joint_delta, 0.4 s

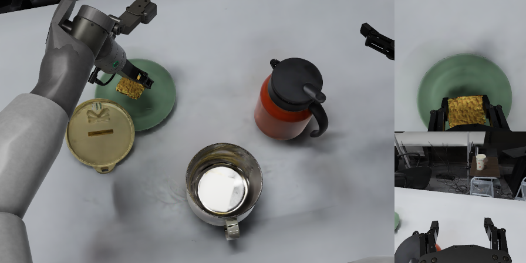R joints -2 7 35 -124 -6 48 55, 468 -336 305, 93 25 -26, 26 -97 -3, 72. L joints -74 12 88 -38 -57 59 -27, 596 91 64, 18 -21 -96, -66 -75 4, 53. Camera 133 61 870, 36 -8 -93, -23 -97 0

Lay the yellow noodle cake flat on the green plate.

L517482510536508475492493
